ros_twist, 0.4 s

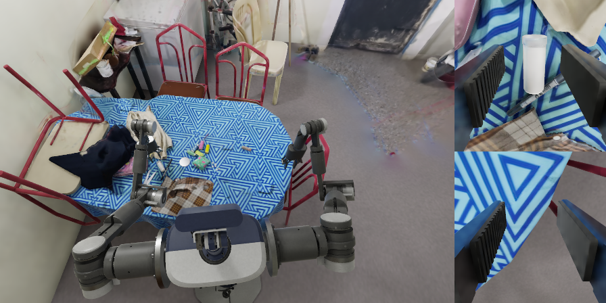R 443 -409 99, -6 2 -100, -1 -100 -2, 41. L 582 336 76, 0 0 -100, 46 -89 0, 44. Camera -100 -40 1322, 48 -3 -88, -9 -100 -2

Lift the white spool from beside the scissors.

right_twist: {linear: {x: 0.000, y: 0.000, z: 0.000}, angular: {x: 0.00, y: 0.00, z: 0.00}}
right_gripper: {position: 0.042}
left_twist: {linear: {x: -0.008, y: -0.008, z: -0.038}, angular: {x: -0.01, y: -0.01, z: -0.01}}
left_gripper: {position: 0.046}
